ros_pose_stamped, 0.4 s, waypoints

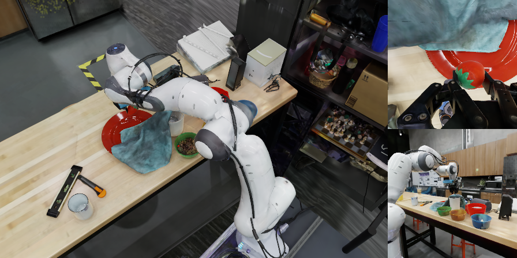R 691 20 101, -1 -1 -100, 33 94 -1, 43. Camera -121 493 1246, 39 -42 -82, -73 -69 0
pose: {position: {x: 0.6913, y: 0.0198, z: 0.1013}, orientation: {x: -0.170, y: -0.985, z: 0.006, w: 0.004}}
gripper: {position: 0.0426}

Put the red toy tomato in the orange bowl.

pose: {position: {x: 0.6733, y: 0.0091, z: 0.1487}, orientation: {x: -0.167, y: -0.986, z: 0.003, w: 0.005}}
gripper: {position: 0.0029}
